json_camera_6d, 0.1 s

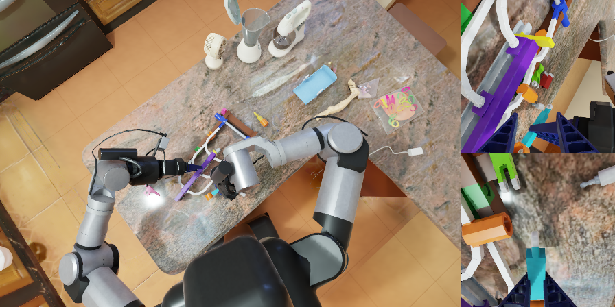R -45 135 877, -21 31 93, 58 80 -14, 13. L -118 52 839, 77 -5 64, 62 -21 -76, 39. Camera 960, 0 -17 -99
{"right": {"position": [-0.045, 0.135, 0.877], "rotation": [0.787, -0.510, 0.348, 0.581, 0.802, -0.140], "gripper": 0.013}, "left": {"position": [-0.118, 0.052, 0.839], "rotation": [-0.173, -0.976, 0.130, 0.616, -0.210, -0.759], "gripper": 0.039}}

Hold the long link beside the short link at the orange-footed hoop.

{"right": {"position": [-0.045, 0.135, 0.877], "rotation": [0.787, -0.510, 0.347, 0.581, 0.801, -0.141], "gripper": 0.000}, "left": {"position": [-0.114, 0.082, 0.831], "rotation": [-0.260, -0.957, 0.133, 0.620, -0.270, -0.736], "gripper": 0.039}}
